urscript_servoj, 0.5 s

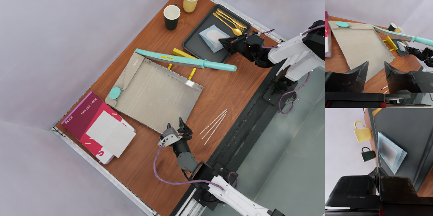R joints 4 92 17 51 22 100, 377 -310 68, 87 -32 -38, -35 14 -92, 1. L joints 1 52 21 19 31 -21, 301 208 173, 84 -51 -19, -39 -80 46, 51. Camera 268 330 954, 14 -18 -97, -78 -62 0
servoj([0.0695, 1.5977, 0.2931, 0.8882, 0.3894, 1.7510]) # right
rq_move(251) # right
servoj([0.0223, 0.9137, 0.3654, 0.3298, 0.5484, -0.3721]) # left
rq_move(106) # left

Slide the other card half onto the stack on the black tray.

servoj([0.0606, 1.6020, 0.2951, 0.8973, 0.3959, 1.7505]) # right
rq_move(255) # right
servoj([0.1309, 0.8846, 0.3082, 0.4148, 0.5466, 0.0612]) # left
rq_move(102) # left
